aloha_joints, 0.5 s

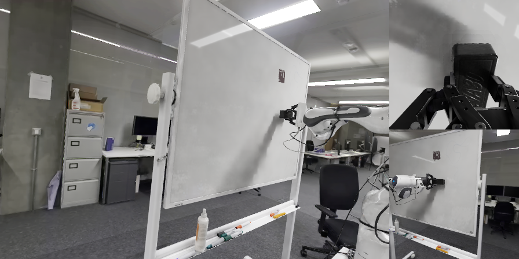R joints 9 -38 -19 -140 23 196 57, 519 -192 668, 98 -21 -2, 2 0 100, 44. Camera -123 1055 577, 78 -63 -5, -62 -78 12
[0.151, -0.659, -0.338, -2.446, 0.405, 3.416, 0.991, 0.50]

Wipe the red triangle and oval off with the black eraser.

[-0.257, -0.724, -0.183, -2.472, 0.320, 2.882, 0.998, 0.05]
